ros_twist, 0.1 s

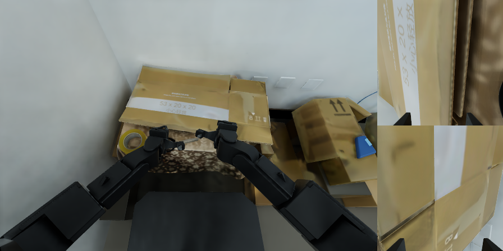R 513 -108 103, 77 -13 -63, 62 -11 78, 54. L 519 140 60, 83 -13 -55, -54 8 -84, 39. Base. Camera 214 26 653, 49 1 -87, 1 -100 -1

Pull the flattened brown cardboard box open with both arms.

right_twist: {linear: {x: 0.002, y: -0.007, z: -0.019}, angular: {x: -0.02, y: -0.01, z: -0.01}}
right_gripper: {position: 0.054}
left_twist: {linear: {x: 0.022, y: -0.006, z: -0.018}, angular: {x: 0.00, y: 0.00, z: 0.00}}
left_gripper: {position: 0.039}
cmd_vel: {linear: {x: 0.000, y: 0.000}, angular: {z: 0.00}}
